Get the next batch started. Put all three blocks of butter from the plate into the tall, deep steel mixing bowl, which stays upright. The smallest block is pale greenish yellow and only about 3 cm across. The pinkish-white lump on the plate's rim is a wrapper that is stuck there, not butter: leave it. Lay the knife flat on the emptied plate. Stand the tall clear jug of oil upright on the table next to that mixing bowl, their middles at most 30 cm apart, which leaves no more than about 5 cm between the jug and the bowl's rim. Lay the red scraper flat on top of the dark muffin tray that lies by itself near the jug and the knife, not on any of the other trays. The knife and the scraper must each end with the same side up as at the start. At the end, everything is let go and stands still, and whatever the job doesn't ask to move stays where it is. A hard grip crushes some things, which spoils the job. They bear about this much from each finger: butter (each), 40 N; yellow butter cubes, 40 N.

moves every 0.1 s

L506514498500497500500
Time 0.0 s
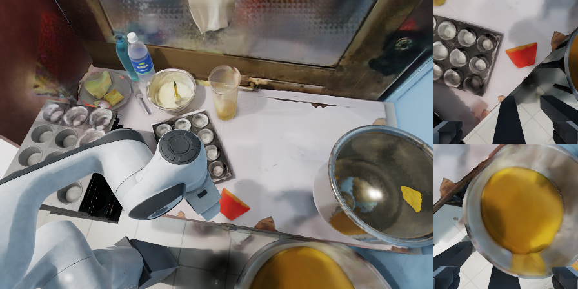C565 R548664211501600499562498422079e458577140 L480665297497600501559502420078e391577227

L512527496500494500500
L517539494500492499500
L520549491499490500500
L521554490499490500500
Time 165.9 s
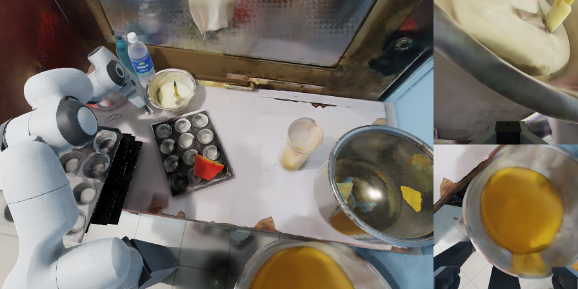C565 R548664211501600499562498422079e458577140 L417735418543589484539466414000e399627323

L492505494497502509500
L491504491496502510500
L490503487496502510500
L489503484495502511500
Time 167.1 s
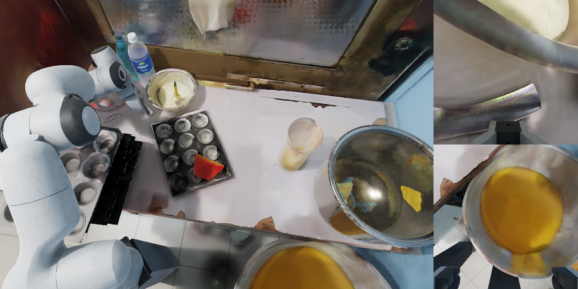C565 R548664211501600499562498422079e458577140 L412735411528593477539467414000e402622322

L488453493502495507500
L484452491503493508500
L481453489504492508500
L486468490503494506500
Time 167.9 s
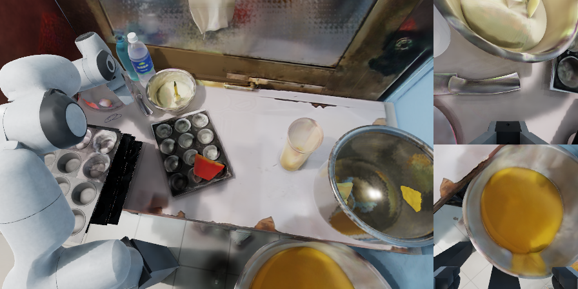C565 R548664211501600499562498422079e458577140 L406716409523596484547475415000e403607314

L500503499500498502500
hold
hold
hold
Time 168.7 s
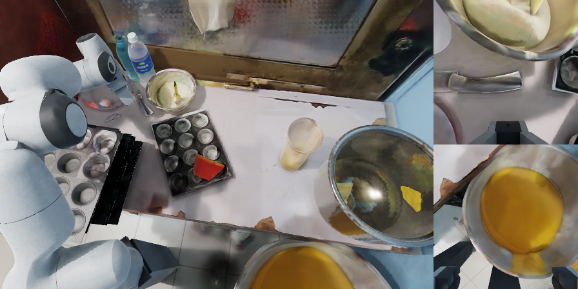C565 R548664211501600499562498422079e458577140 L406717409521596484549476416000e403607313

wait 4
L505508510502500496500
L512515519505501492500
L517522529507501488500
L519528536509501485500
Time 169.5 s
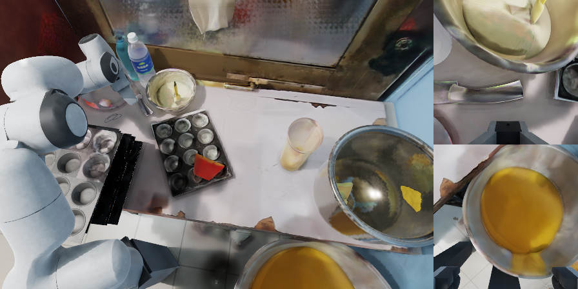C565 R548664211501600499562498422079e458577140 L410718412525596488548477415000e403609315

L517534537508501485500
L514536536507502486500
L509529528506502490500
L507528524505501492500
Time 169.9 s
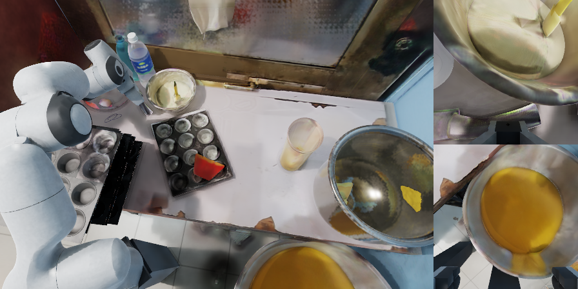C565 R548664211501600499562498422079e458577140 L414726418533594492545477414000e401617319

L506525520504501494500
L505522517503501495500
L504521515502501495500
L503520514502502496500
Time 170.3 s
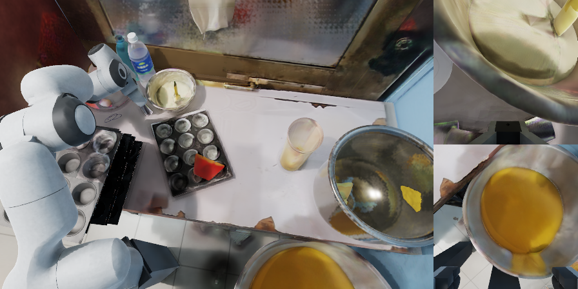C565 R548664211501600499562498422079e458577140 L416731420535593493545476414000e400621321

L502519513502502496500
L502517512503502496500
L501516511503502497500
L501516511503502497500
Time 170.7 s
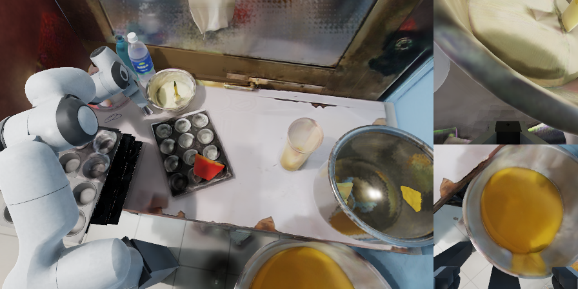C565 R548664211501600499562498422079e458577140 L416734420536593493545476414000e400624322

L501516510502501497500
L500514510502501497500
L500512510502501497500
L500510510502502497500
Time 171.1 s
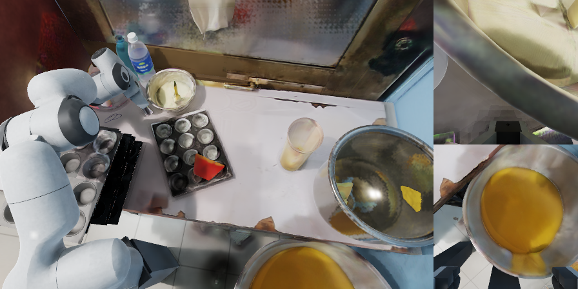C565 R548664211501600499562498422079e458577140 L416736421536593493545476414000e400626323

L500509509502502497500
L500508508502502497500
L500508508502502497500
L500508507502501498500
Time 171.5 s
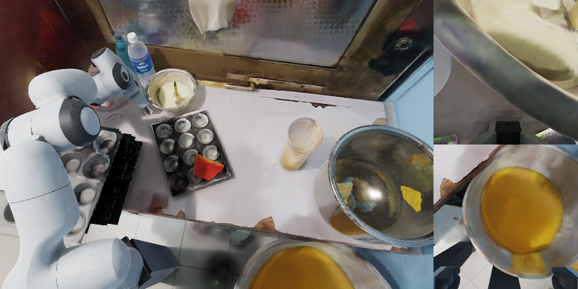C565 R548664211501600499562498422079e458577140 L416737422537593494544477413000e400627323

L499508505
L499506502
L499502501
hold
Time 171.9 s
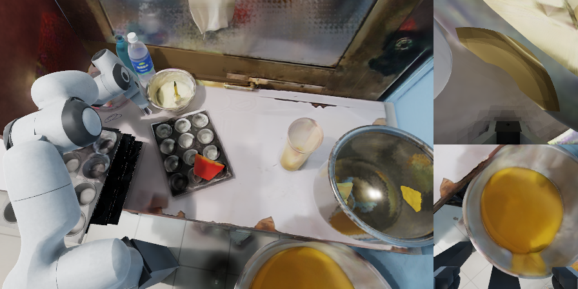C565 R548664211501600499562498422079e458577140 L417739423538592494543477413000e400629324

hold
L497499497499501501500
L496498494499502502500
L494498491498503503500
L493498488497503505500
L491498485497504506500
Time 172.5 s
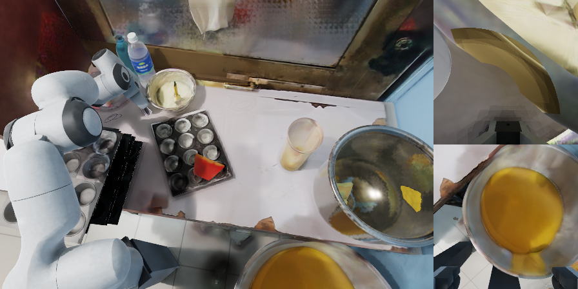C565 R548664211501600499562498422079e458577140 L417739423538592494542477412000e401629324

L490498483496504506500
L488498480496505507500
L487498477495505507500
L487498477495504506500
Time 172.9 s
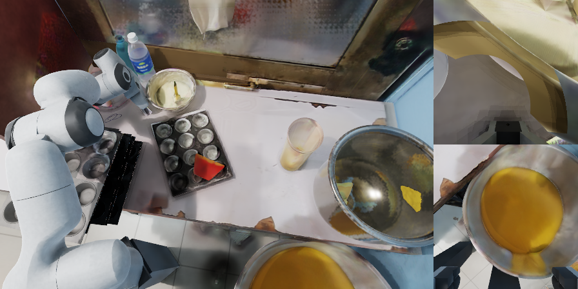C565 R548664211501600499562498422079e458577140 L416739423535593493540479411000e402629324

L486498474494504506500
L485498472494504507500
L486498473494504507500
L487499474494503506500
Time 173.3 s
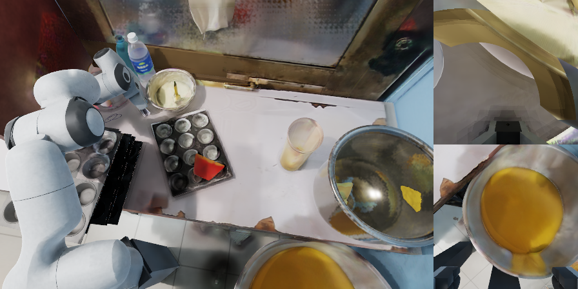C565 R548664211501600499562498422079e458577140 L415739421532594492539479410000e402628324

L489499476495502505500
L489499477495502504500
L490499477495502504500
L490499477495502504500
L490499477495502504500
L490499477495502504500
L490499477495502504500
L490499477495502504500
L490499477495502504500
L492498483495502504500
L495497488495502504500
L496496491495501504500
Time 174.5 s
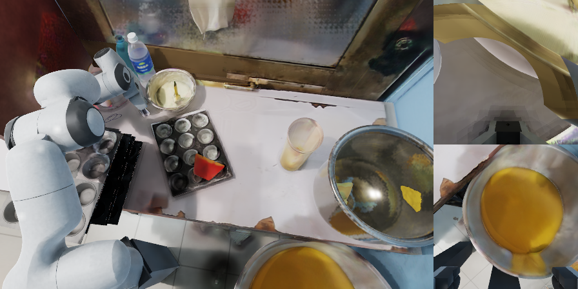C565 R548664211501600499562498422079e458577140 L415739421532594491538478410000e402628324

L496496492495501504500
L496496491496501503500
L495495490497500503500
L494495487497500503500
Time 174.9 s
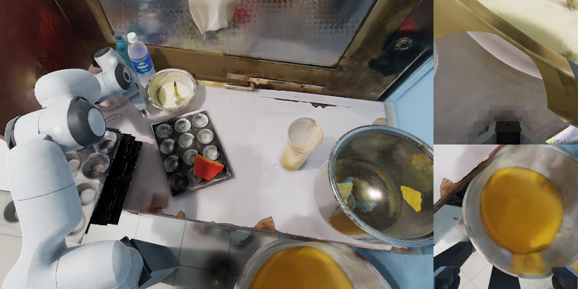C565 R548664211501600499562498422079e458577140 L415739420531594489537478410000e403628324

L493495485497500503500
L491496482497500503500
L490496480497500503500
L490496480497500503500
L490496480497500503500
L491496480497500503500
L491496480497500503500
L493496482497500502500
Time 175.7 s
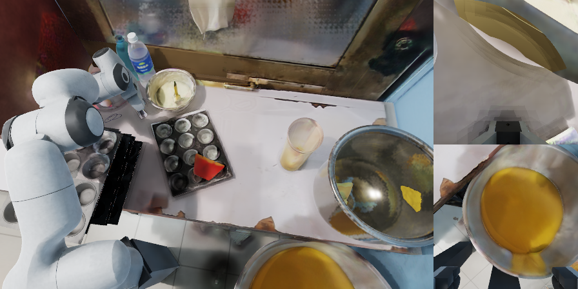C565 R548664211501600499562498422079e458577140 L412738419530595489537478410000e402626323

L498497485
L504500488
L508502492
L508504496
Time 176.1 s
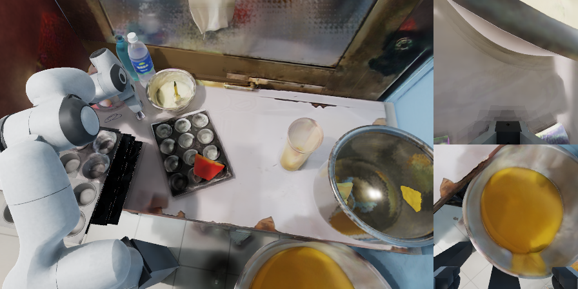C565 R548664211501600499562498422079e458577140 L411737415529595487537476410000e401623322

L506504500
L504503502
L502502504
L500501504
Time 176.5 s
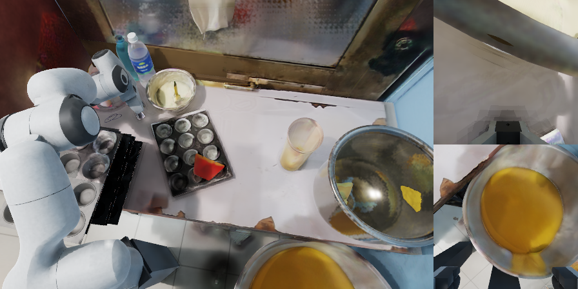C565 R548664211501600499562498422079e458577140 L412738415529595486537476410000e402623322

L499501504
L499501503
L499501503
L499501503
L499501503
L499502503
L500502503
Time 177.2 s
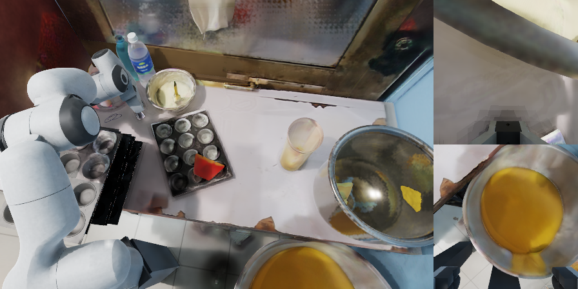C565 R548664211501600499562498422079e458577140 L412737415529595487538476411000e402623322

L500502502
L500502501
hold
hold
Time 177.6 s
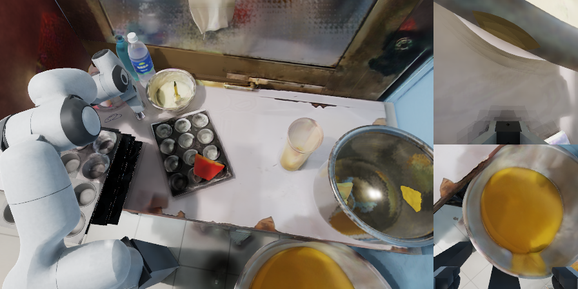C565 R548664211501600499562498422079e458577140 L412738416529595487538476411000e402624322

hold
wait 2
L503498495498500503500
L505497491496500507500
L507497487494500510500
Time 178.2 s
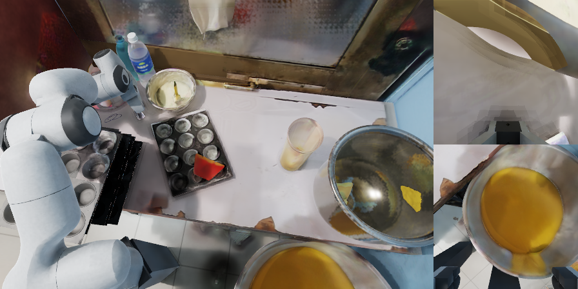C565 R548664211501600499562498422079e458577140 L413738415526595486539476411000e403624322

L508497485493500512500
L506495483493500512500
L504494480493500512500
L500494479493500511500
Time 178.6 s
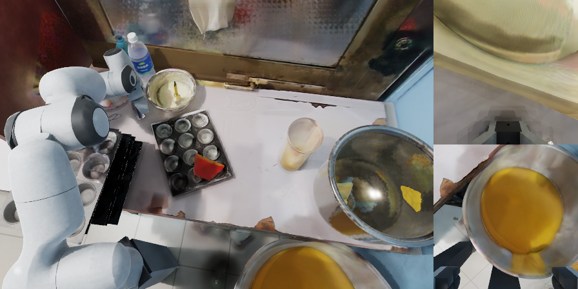C565 R548664211501600499562498422079e458577140 L416739413516597480541475412000e407623323

L496494477494501509500
L493494475495501508500
L492493473495501508500
L491493472495499509500
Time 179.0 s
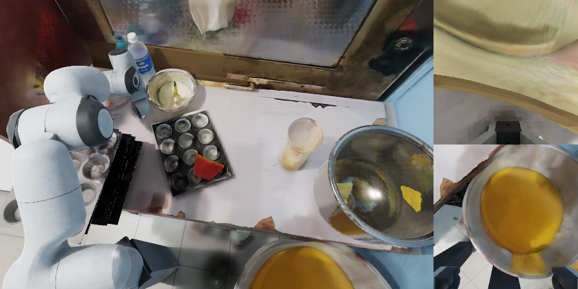C565 R548664211501600499562498422079e458577140 L415739409510597476542474413000e410622322

L491493471495499509500
L491493472495497510500
L490493472495495511500
L489493472495493512500
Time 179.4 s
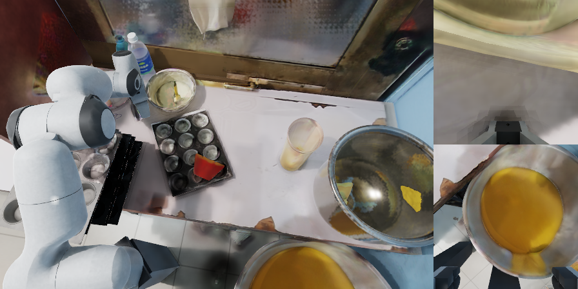C565 R548664211501600499562498422079e458577140 L413739405502596472547474415000e412620322

L489493472496491512500
L487494473496489512500
L486494474496487512500
L484494475497485511500
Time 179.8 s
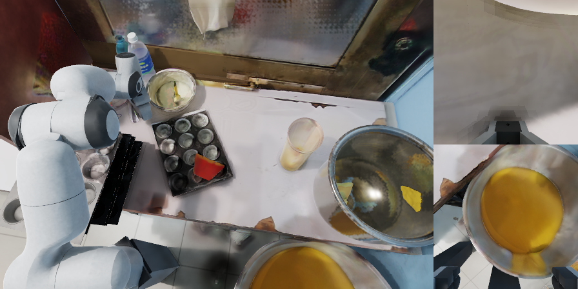C565 R548664211501600499562498422079e458577140 L411739401496595469558477422000e415618321

L484494476497485511500
L483494477498484510500
L482494477498484509500
L482494478498484508500
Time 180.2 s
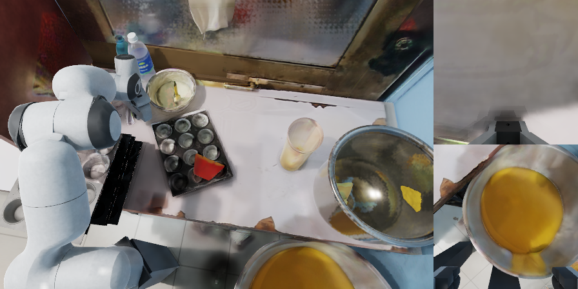C565 R548664211501600499562498422079e458577140 L408739399492594467571482432000e416617321

L482494479498484507500
L482494480498485507500
L483494481498485506500
L500500500500500500505
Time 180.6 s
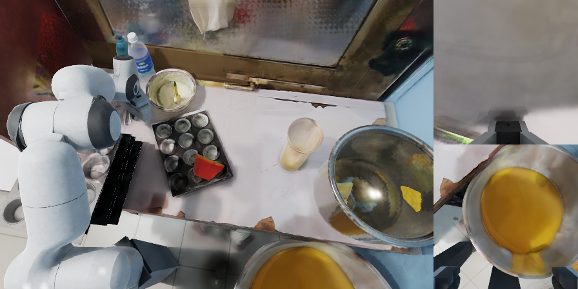C565 R548664211501600499562498422079e458577140 L405739397491593466578485439000e416617320

L500500500500500500505
L504500502500503499505
L503500501500502499505
L500500500500502499505
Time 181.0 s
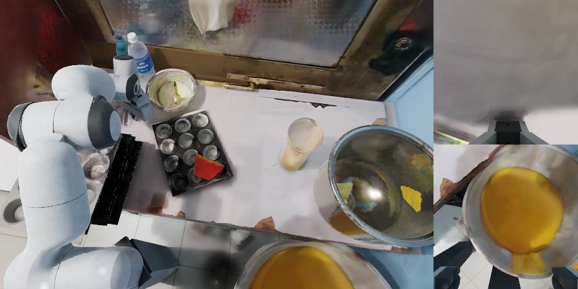C565 R548664211501600499562498422079e458577140 L406739397491593466578485439000e416617320

L499500500500502499505
L499500500500502499505
L498486500500501499500
L498472501500500500500
L494468504501493501540
L491467506502485502540
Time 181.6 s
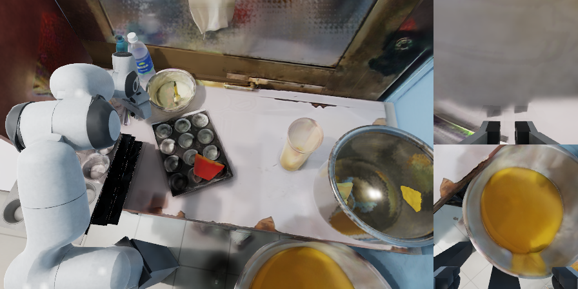C565 R548664211501600499562498422079e458577140 L405735399491594466579486440023e416616320

L488474507503478503538
L488482506504474503516
L488489506504473502505
L489492507503472502500
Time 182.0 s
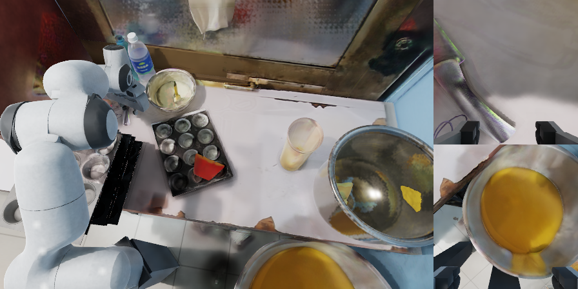C565 R548664211501600499562498422079e458577140 L402730402494595468589491456048e415614319

L489492509504472503500
L489493511504472503500
L490494511504473503500
L491496510503476502500
